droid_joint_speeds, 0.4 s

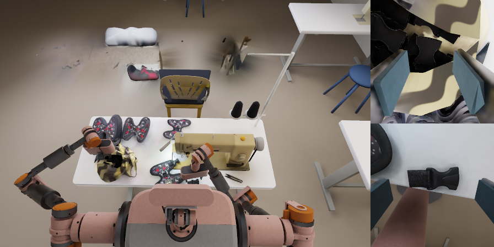R joints 126 -105 -123 -89 11 126 30, 312 -55 56, 0 0 -100, 20 -98 0, 77. L joints -123 -40 140 -115 -56 96 124, 424 454 95, 0 0 -100, -8 100 0, 39. Camera -94 -8 1276, 54 0 -84, 2 -100 1

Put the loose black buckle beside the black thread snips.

[-0.01, 0.14, -0.18, 0.11, 0.20, -0.23, 0.15, 0.00, 0.07, -0.04, 0.03, 0.07, 0.09, -0.07, -0.01, 0.51]
